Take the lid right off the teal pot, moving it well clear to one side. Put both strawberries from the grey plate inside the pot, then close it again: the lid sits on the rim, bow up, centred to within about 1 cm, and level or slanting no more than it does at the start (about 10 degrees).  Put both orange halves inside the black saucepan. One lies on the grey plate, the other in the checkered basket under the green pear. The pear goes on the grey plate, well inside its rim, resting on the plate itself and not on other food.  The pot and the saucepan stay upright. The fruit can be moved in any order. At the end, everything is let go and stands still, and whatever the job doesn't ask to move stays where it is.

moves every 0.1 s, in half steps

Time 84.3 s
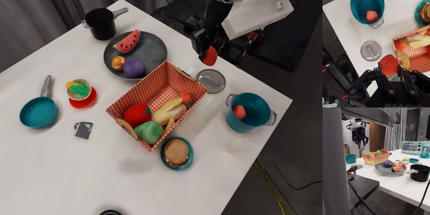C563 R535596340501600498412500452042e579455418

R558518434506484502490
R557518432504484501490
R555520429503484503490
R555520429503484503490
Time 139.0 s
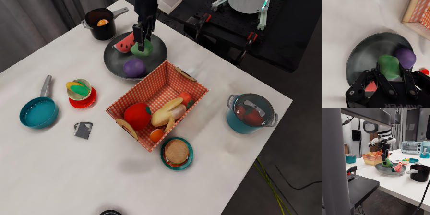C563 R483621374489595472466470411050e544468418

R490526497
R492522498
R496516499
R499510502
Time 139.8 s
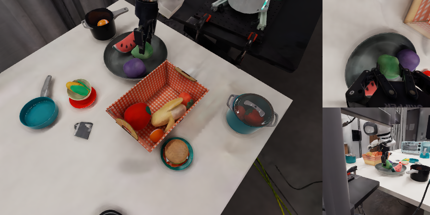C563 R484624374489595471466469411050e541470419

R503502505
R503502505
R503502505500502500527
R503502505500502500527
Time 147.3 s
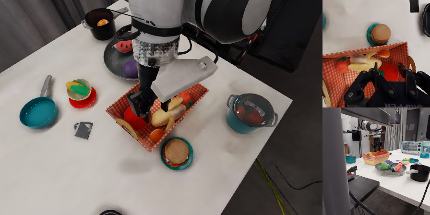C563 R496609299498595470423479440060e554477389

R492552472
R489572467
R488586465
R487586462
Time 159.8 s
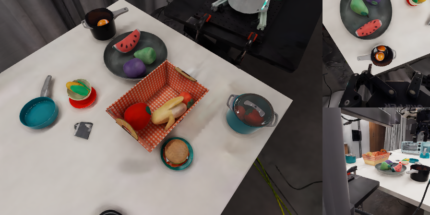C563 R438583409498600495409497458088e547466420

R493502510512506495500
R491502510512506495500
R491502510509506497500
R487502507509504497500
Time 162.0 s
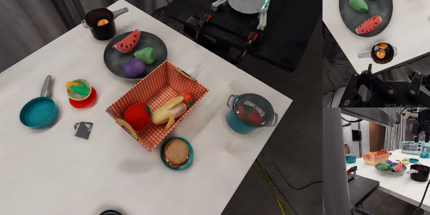C563 R436583410500600501408501460088e545468418

R504500499
R504502499
hold
hold
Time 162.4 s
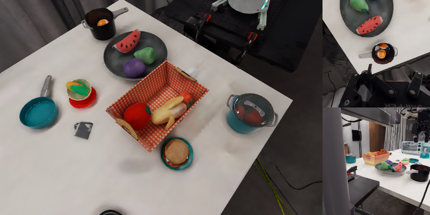C563 R437583410501600501408501460088e545467418

done
